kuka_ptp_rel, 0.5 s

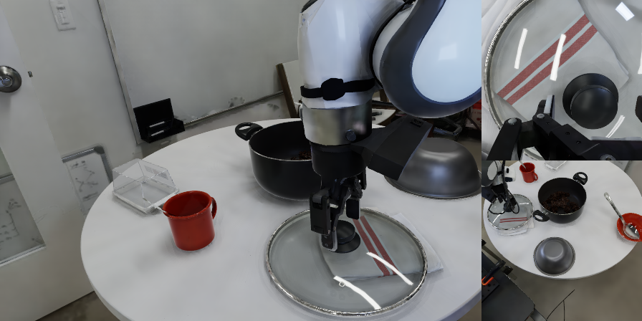R joints 9 32 5 -139 -19 168 29, 433 139 58, -4 -2 -100, -6 100 -2, 79. Camera 233 527 398, 65 -63 -42, -73 -68 -12

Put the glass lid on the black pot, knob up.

PTP_REL {A1 -0.86, A2 -0.03, A3 0.60, A4 0.00, A5 -1.11, A6 -0.15, A7 0.80}
GRIP(79.7)
